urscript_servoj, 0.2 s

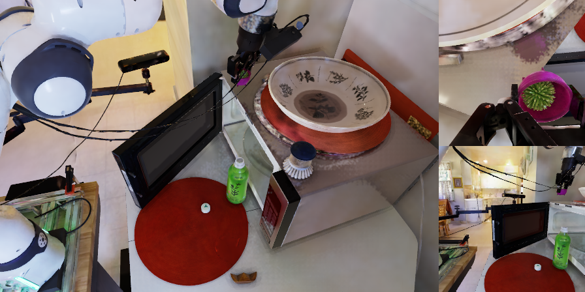R joints 13 35 9 -63 5 95 -104, 661 275 373, -10 16 -98, -83 -55 0, 57. Camera 414 -394 851, 17 64 -74, 97 -26 0
servoj([0.2292, 0.6126, 0.1611, -1.0933, 0.0874, 1.6608, -1.8133])
rq_move(90)

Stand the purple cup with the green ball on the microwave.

servoj([0.2451, 0.6998, 0.1534, -1.0234, 0.0720, 1.6835, -1.7939])
rq_move(207)
